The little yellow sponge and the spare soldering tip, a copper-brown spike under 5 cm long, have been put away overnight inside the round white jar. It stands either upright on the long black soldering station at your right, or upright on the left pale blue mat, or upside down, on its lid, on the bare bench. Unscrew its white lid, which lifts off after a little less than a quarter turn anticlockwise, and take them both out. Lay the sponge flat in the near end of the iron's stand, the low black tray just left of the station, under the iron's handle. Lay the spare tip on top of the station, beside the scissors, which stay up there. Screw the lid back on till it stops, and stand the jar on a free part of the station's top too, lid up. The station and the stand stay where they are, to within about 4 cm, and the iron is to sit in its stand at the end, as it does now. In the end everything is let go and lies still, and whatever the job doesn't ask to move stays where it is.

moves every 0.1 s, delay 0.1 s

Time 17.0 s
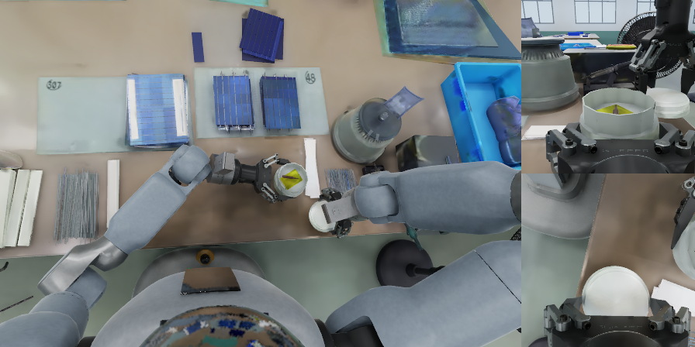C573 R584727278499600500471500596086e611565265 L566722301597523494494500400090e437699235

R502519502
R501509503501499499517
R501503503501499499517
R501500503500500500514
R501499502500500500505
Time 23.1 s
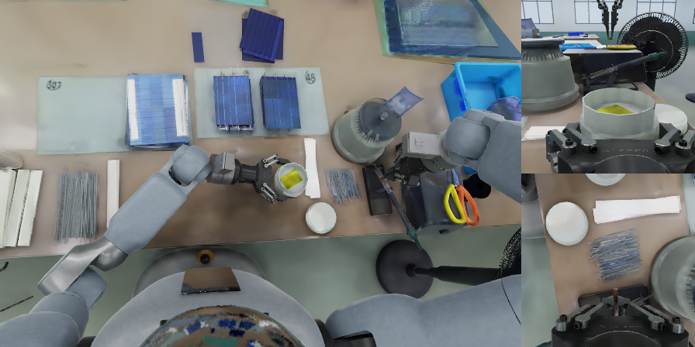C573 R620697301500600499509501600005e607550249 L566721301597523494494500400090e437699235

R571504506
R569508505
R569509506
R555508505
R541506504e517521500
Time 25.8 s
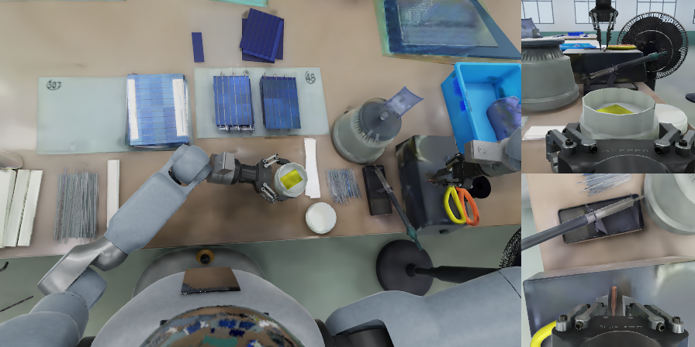C573 R661708303500600500511500599018e623568251 L566721301597523494494500400090e437699235

R493470501501497499500
R484470499501494499500
R459477496500490500500
R440483495500487500500
R425493493499485501500
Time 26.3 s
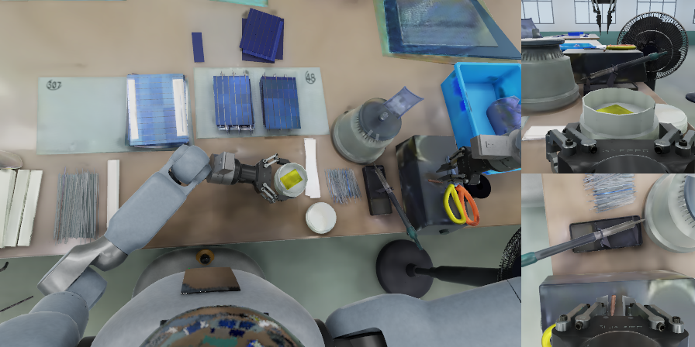C573 R651695303501600501501499600018e617558247 L566721301597523494494500400090e437699235

R422499492499485501500
R421506493499485501500
R422510494499484500500
R422516495499484500500
R423519495499484500500
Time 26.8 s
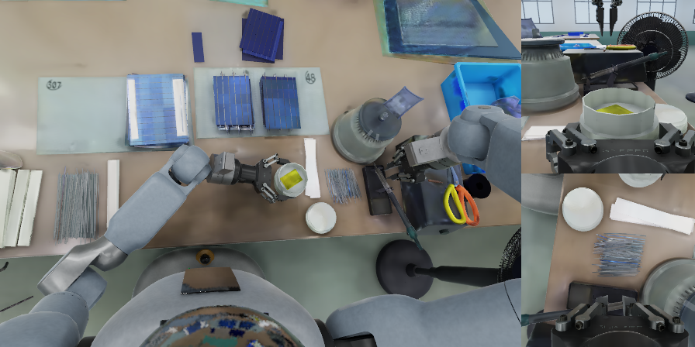C573 R613696303501600501475499597018e606549249 L566721301597523494494500400090e437699235

R425518496499484500500
R426516498499484500500e483505529
R429512500499485500518e480505529
R431508501499486501518
R448504502499489500520
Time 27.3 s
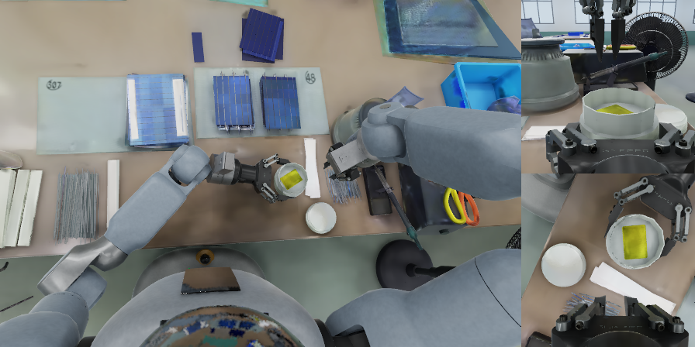C573 R576703304500600501450500587028e597550261 L566721301597523494494500400090e437699235

R463503501500492500511
R483502501500496500506
R495501499
hold
hold
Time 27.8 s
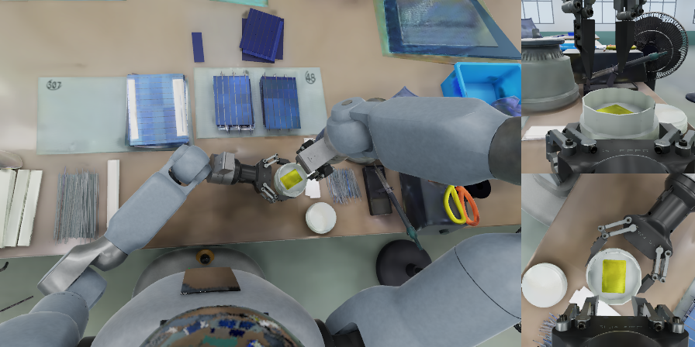C573 R563704305499600500442500582043e589551269 L566721301597523494494500400090e437699235

hold
R494504495504501493500
R487509490509501487500
R480513481509499485500
R483515480509500484500
R490517487505500491500e475518527
R496520491e494519521
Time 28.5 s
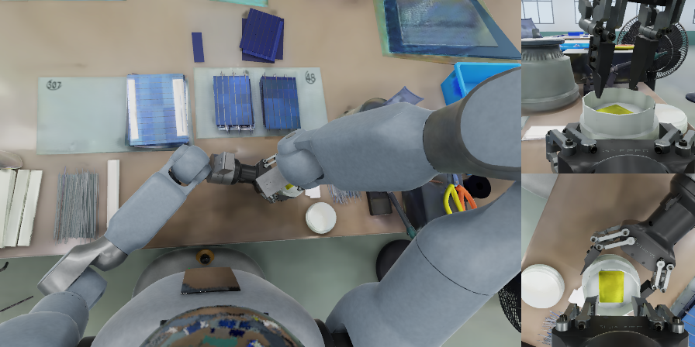C573 R558709302522596515445499584043e574553277 L566721301597523494494500400090e437699235

R503519500
R504518503
R504510503500500499481
R502503502500500499481
R501500501500499499486 L502497500
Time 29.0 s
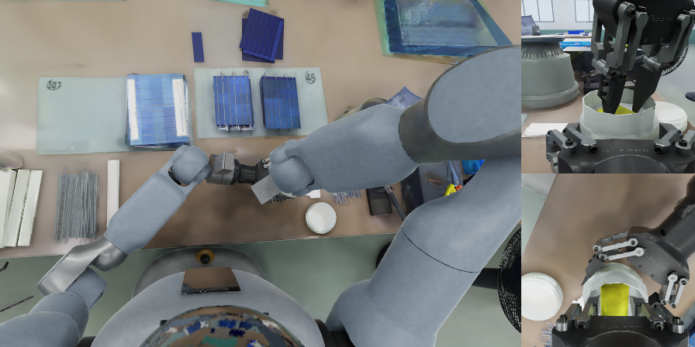C573 R558717301523596515445500583037e573560284 L566722301597523494494500400090e437699234

R501501500501499500488 L502497500
R501501500501500500488 L501497500
R501500500500500500488 L501497500
L501497500
L501497500
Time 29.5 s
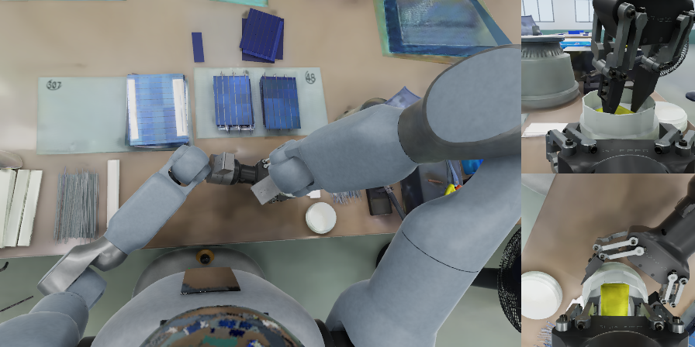C573 R558717301523596516444500583037e573559284 L566722301597523494494500400090e437699235

L501498500
L501498500
L501498500
L501498500
L501498500
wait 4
R501491500
R502482501
R504473501 L499503500
R506469500500501501490 L496509500
R526479493498506505490 L496510500
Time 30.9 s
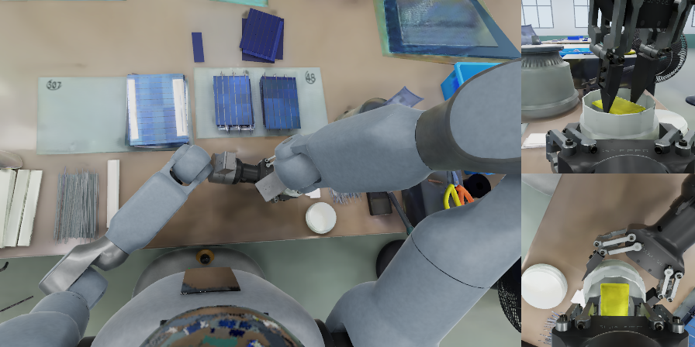C573 R560709301523596515445500583037e576554277 L567719301598521494494501400090e438699235

R544490488496510509490 L497507500
R559500482494514510490 L499504500
R562504483496515510490 L499503500
R566513485508517498490
R567520486519518486490
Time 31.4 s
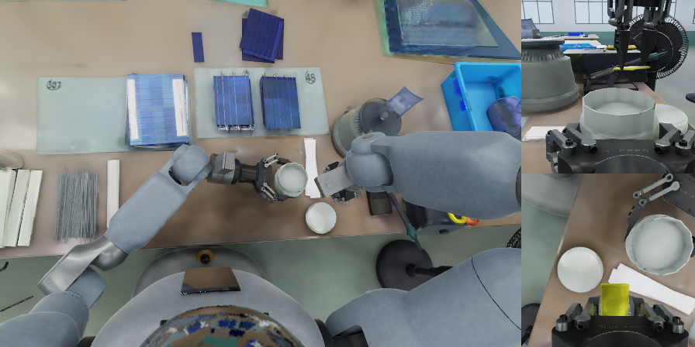C573 R585707295513599508463497593037e596551262 L566721301597523494494500400090e437699235

R560527473519517483490
R557530470517517483490
R541525475512513488490e488540553
R532517483508508490490e477535550
R516509490503503495490
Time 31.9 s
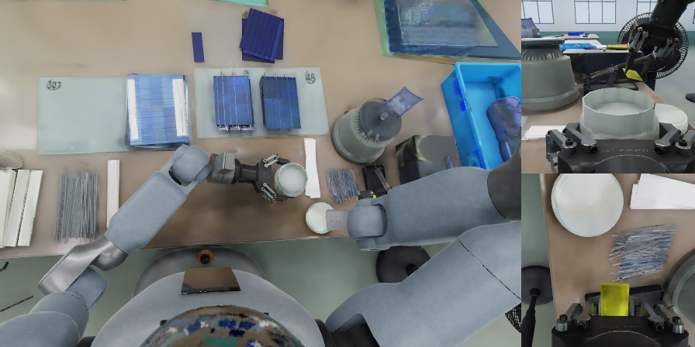C573 R614718287544585530487473596037e604566273 L566722301597523494494500400090e437699235

R504503498
R500500502
R499500502
R499499502
R499499502
R500499502
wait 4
R507509503503499500490
R515517505506499500490
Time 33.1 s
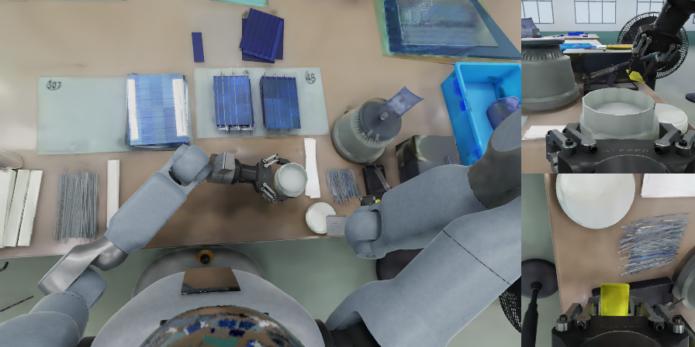C573 R616720286546583532487471595037e601571279 L566722301597523494494500400090e437699235

R522517501504500500490e498521515
R524511502502500500490e484511519
R522503505
R519499503
R516499503e480500512
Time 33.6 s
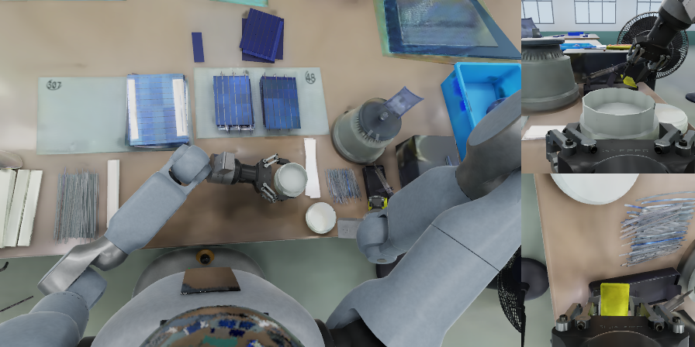C573 R626726288545581536486466593037e600577284 L566722301597523494494500400090e437699235

R515500504e477503516
R509504503
R504508500
R499507500e490511510
R499504499e486508511
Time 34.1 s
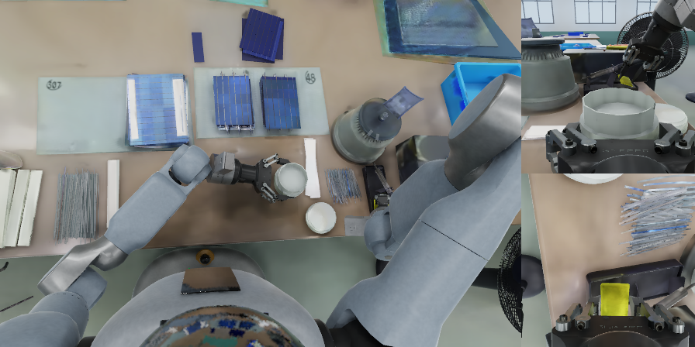C573 R630727289545581536486466593037e595579288 L566722301597523494494500400090e437699235

R499501500500499500514
R500500499500500500506
R500500499
hold
hold
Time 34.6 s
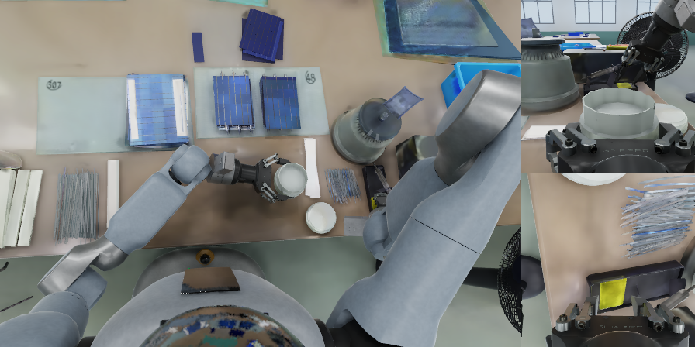C573 R630727289545581537486466593043e591580290 L566722301597523494494500400090e437699235

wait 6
R496493496
R492485493
R484473487
R477465483e473470494
R466476483493497507515e465461489
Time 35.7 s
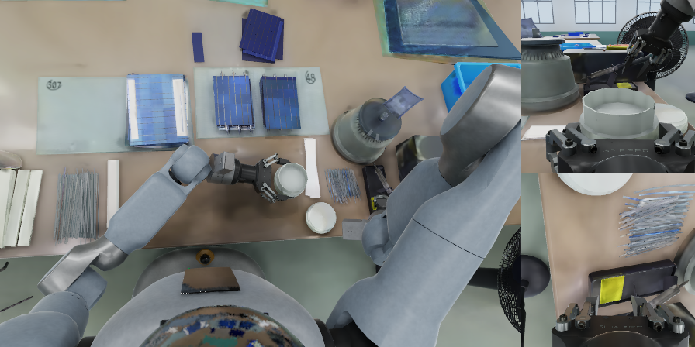C573 R625720286545581537486466593043e588573288 L566722301597523494494500400090e437699235

R458489486486493513515
R457496494484491515529
R454501497483490516522e492468474
R455503500483490516532e508475475
R454504504485491517522
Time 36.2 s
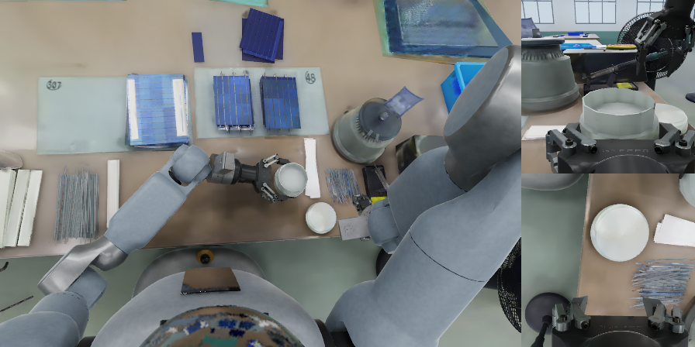C573 R602717278519597515479489597076e575556280 L566722301597523494494500400090e437699235

R465503504488493513522
R475502504491494509512e515499493
R488501504496496505507e516499493
R496500506
R501500503
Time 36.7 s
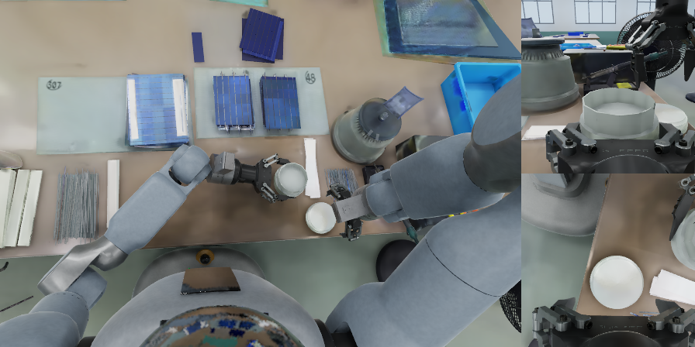C573 R588719278500600499470501595102e580554276 L566722301597523494494500400090e437699235

R501500502
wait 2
R498509500
R494518499
R492528497
R493534497e516533522
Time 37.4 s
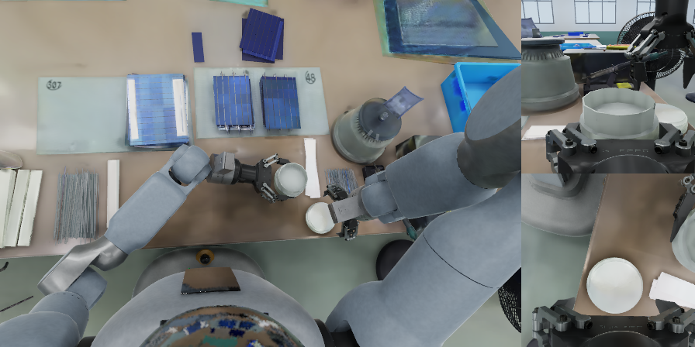C573 R586724279500600500470500595102e582558279 L566722301597523494494500400090e437699235

R496530498e516530518
R497523499
R499512501500500499473
R500504500500501499473
R500500500500500500480
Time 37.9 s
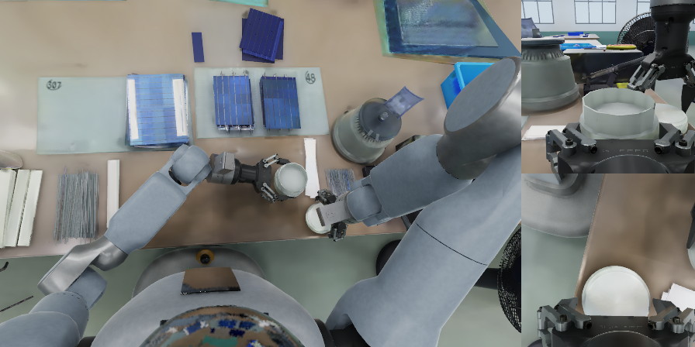C573 R585734278500600500470500596091e586569286 L566722301597523494494500400090e437699235

R500500500500500500490
R500500500500500500490
R500500500500500500490
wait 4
R500485500500496500490
R500470500500492500490
R499455500500481500490
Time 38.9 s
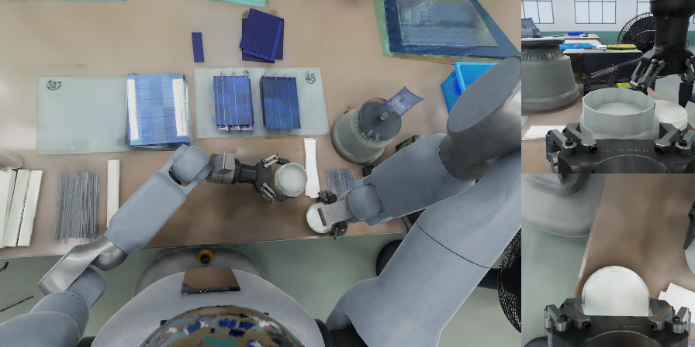C573 R585731278500600500467500594086e585565284 L566722301597523494494500400090e437699235

R499446499500471500490
R492452507500469499490e486455455
R484461513500469499490e498466458
R469477526501468501490
R463488532501468501490
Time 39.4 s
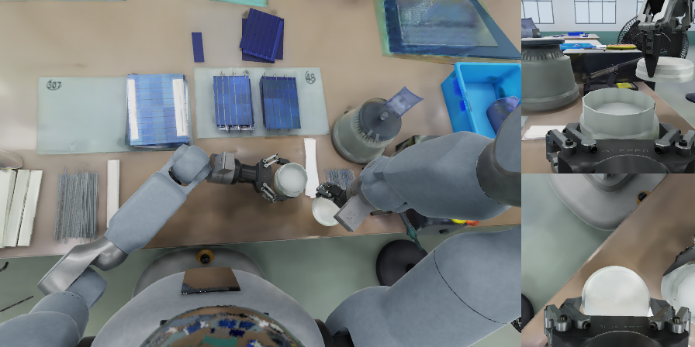C573 R580709282500600499424501565086e577546268 L566722301597523494494500400090e437699235

R458496538500468500490e502505507
R456500540500468500490e510511512
R461501535501474501490
R471500527501481500490
R486500513500490500490e508507506
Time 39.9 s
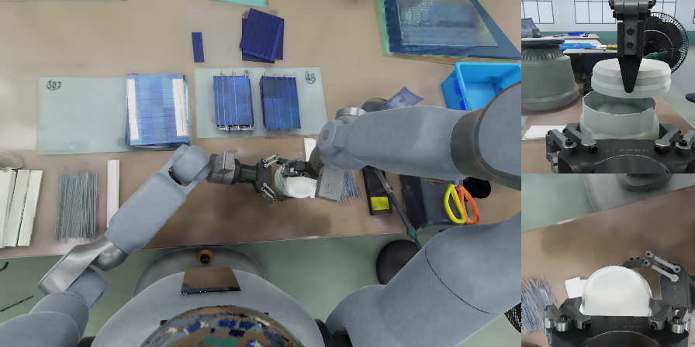C573 R561707299500600500402500517086e575547271 L566722301597523494494500400090e437699235

R496500505e515505501
hold
hold
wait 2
R500511500
R500521500
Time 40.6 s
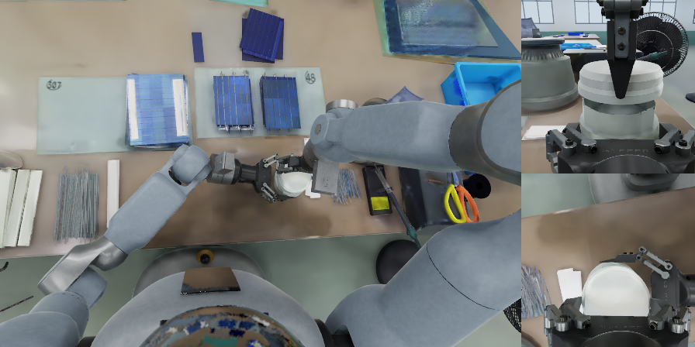C573 R559708302500600500401500512086e577549272 L566722301597523494494500400090e437699235

R500522499e515520517
R499518499e518519513
R499510499500509500490
R499503499500517500490
R499500499500527500490
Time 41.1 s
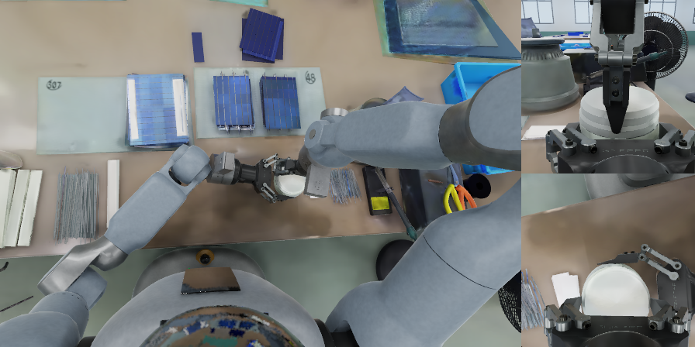C573 R559716302500600500402500520086e582556278 L566722301597523494494500400090e437699235

R499500500500535500490e516505498
R499501499500537500490e519507498
R499501499500537501490
R500500499500537500490
R500500499500537500490
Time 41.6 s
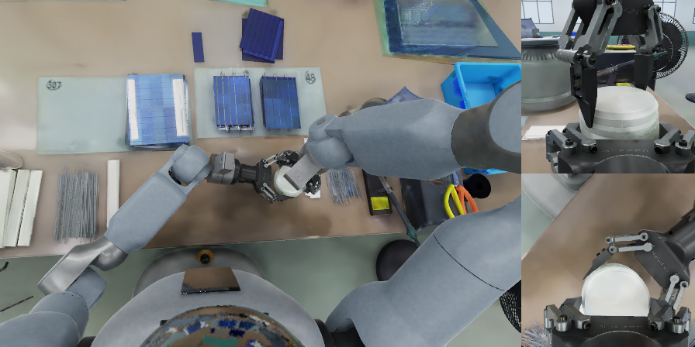C573 R559716302500600500434500576086e588559277 L566722301597523494494500400090e437699235

R500500499500537500490
R499500499500537500490
R499500499500537500490
R499500499500536500490
R500500499500528500490e499499500
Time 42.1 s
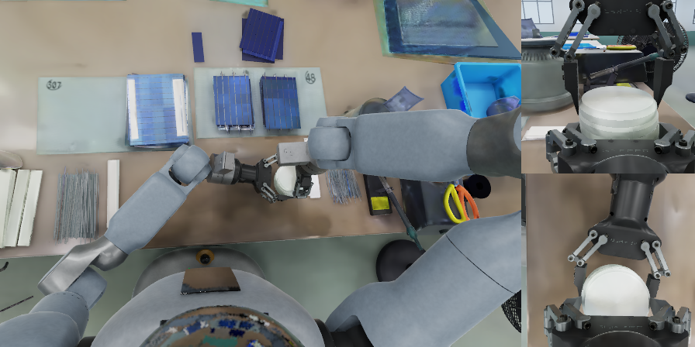C573 R558716302500600500498500600086e597562276 L566721301597522494494500400090e437699235

R500500499500520500490e487492502
R500497499500509500490
R501494499
R501495499e487490498
R500498500e487492500 L499502501
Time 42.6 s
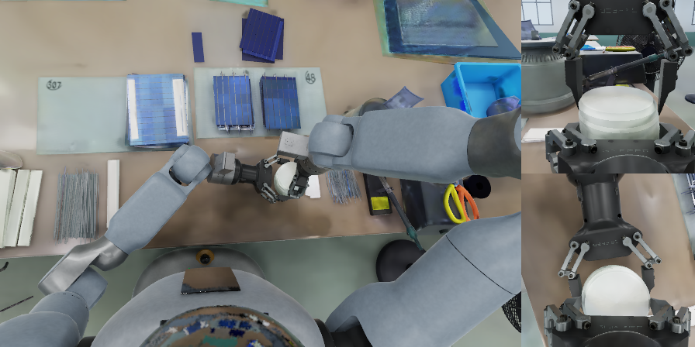C573 R558715302500600500522500598086e596561275 L567721301597522494493500400091e437699235

L499503500
L499503500
L499503500
L499503500
L499503500
L499503500
L499503500
L499503500
L499503500
L499503500
L499503500
L499503500500500501514
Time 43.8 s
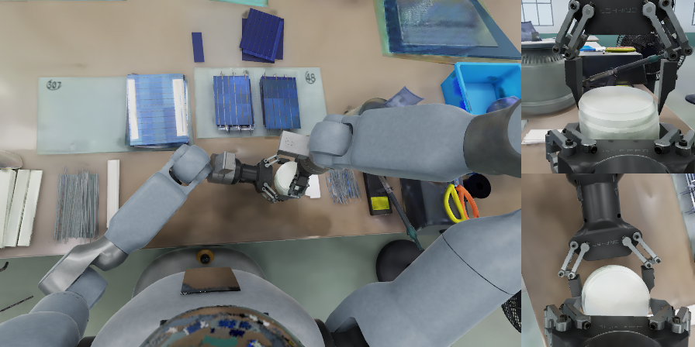C573 R558715302500600500522500598086e593560276 L567720301597522494493501400091e437699235

L499503500500500501513
L499501500500500500510
L502496498
L502496498
L502496498
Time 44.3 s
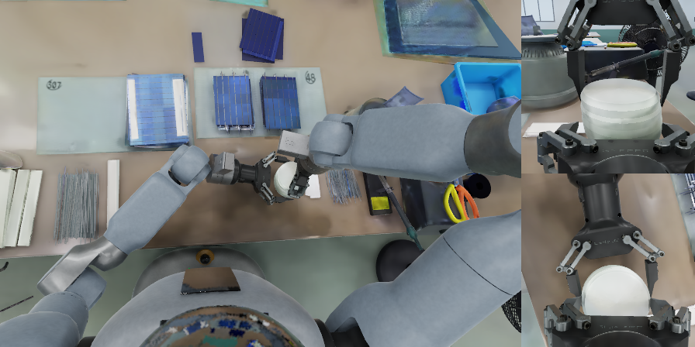C573 R558714302500600500522500598086e593559275 L566722302597523495494500400103e437699235

L501497499
R514495499 L488495500
R526490499 L476494501
R546482501e512481471 L462493504
R559477502e514479463 L458490502e468492496
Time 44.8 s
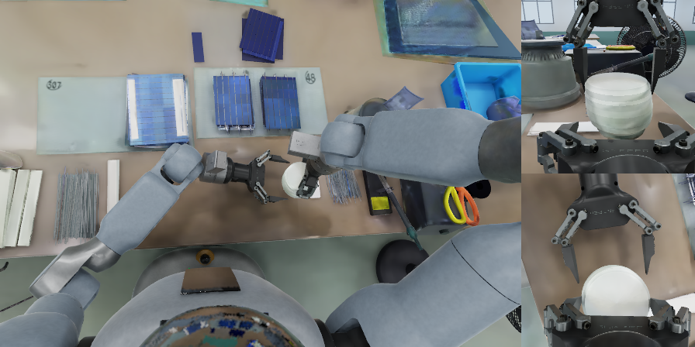C573 R566712301500600500521500598086e596557270 L560720301597523494494500400103e433699234

R569474507 L462491503e471492497
R570474510 L471492502
R571474512 L486494501
R571474512 L495499500
R572475514
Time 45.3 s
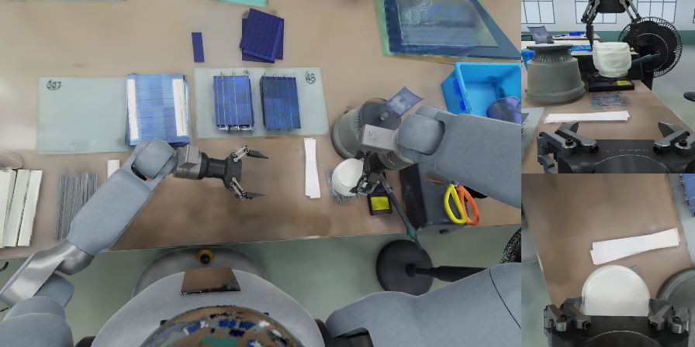C573 R599700302500600499520501598086e603550254 L546717303597523494494500400103e422696232

R573476516
R572479521
R571482524
R568488530
R565493533
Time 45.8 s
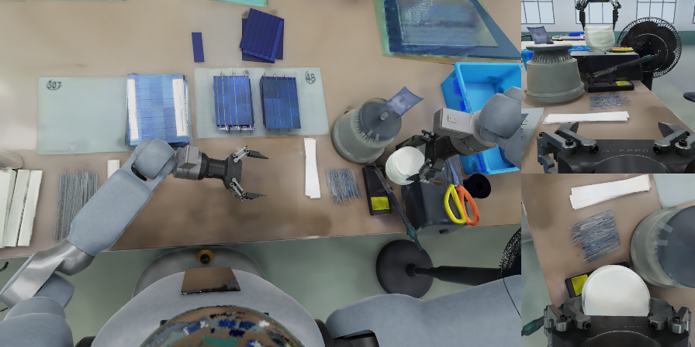C573 R632690310499600499521501598086e610553250 L546717303597523494494500400103e422696232

R562497538
R561499541
R548506534
R537512526
R519515513
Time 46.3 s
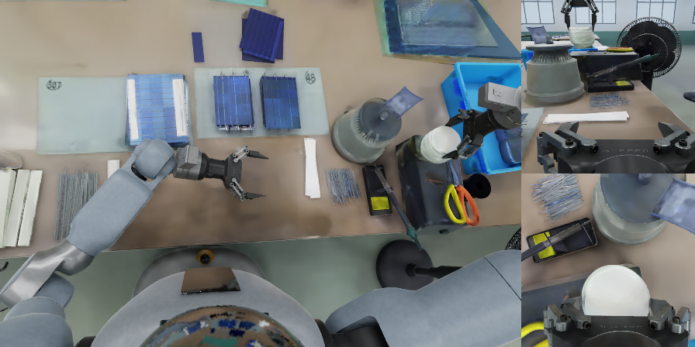C573 R658692326500600500521500598086e617568261 L546717303597523494494500400103e422696232

R509514505
R502508501
R502502500
hold
hold
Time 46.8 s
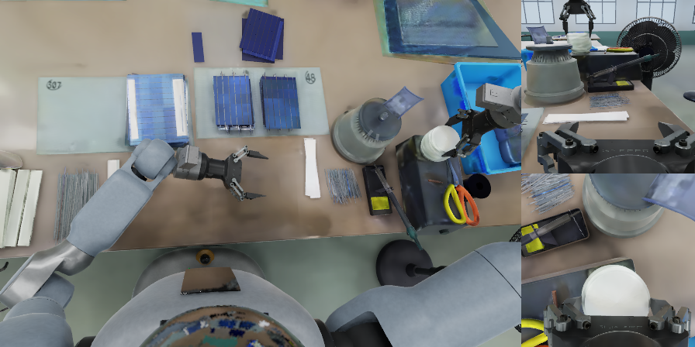C573 R661696328500600500522500598086e618574264 L546717303597523494494500400103e422696232

hold
hold
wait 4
R500500500500500500517
R500500500500500500517
R500500500500500500514
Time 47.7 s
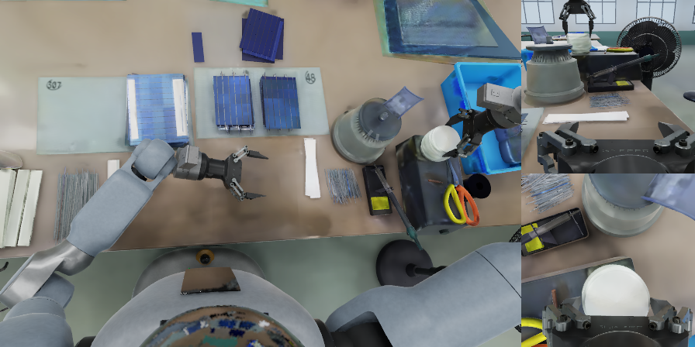C573 R662696328500600500522500598094e619574264 L546717303597523494494500400103e422696232

hold
hold
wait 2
R500489500
R500478499
R507462496
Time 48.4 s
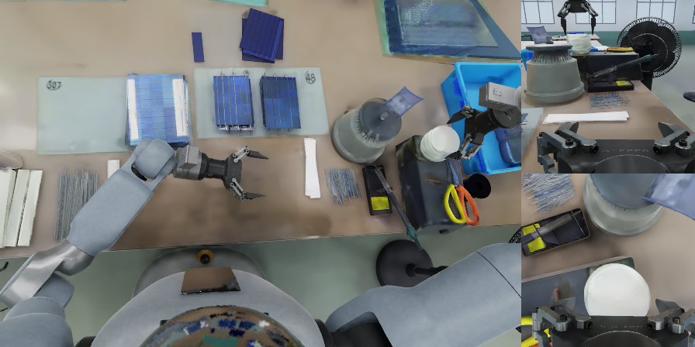C573 R662693327500600500522500598102e619572263 L546717303597523494494500400103e422696232

R514453491
R516461492
R513472495
R506487496
R503495500
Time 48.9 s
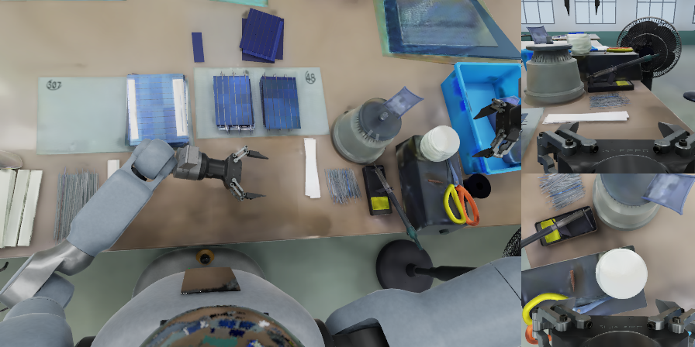C573 R667676324500600500522500598102e618566257 L546717303597523494494500400103e422696232

hold
hold
hold
hold
hold
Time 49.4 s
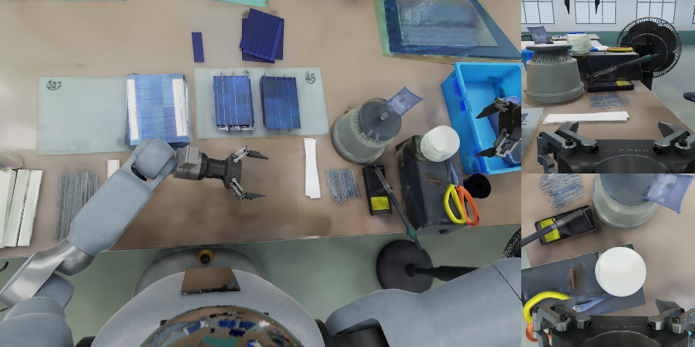C573 R667676324500600500522500598102e618566256 L546717303597523494494500400103e422696232

hold
hold
hold
hold
hold
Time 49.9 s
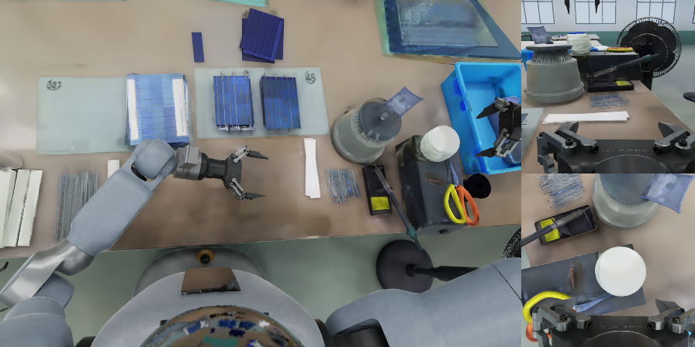C573 R667676324500600500522500598102e619566256 L546717303597523494494500400103e422696232

hold
hold
hold
hold
hold
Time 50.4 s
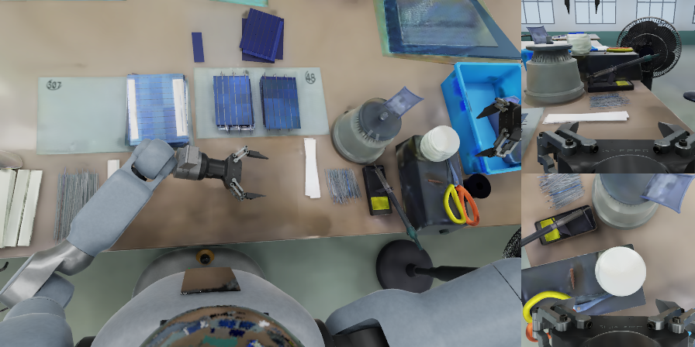C573 R667676324500600500522500598102e619566256 L546717303597523494494500400103e422696232

done
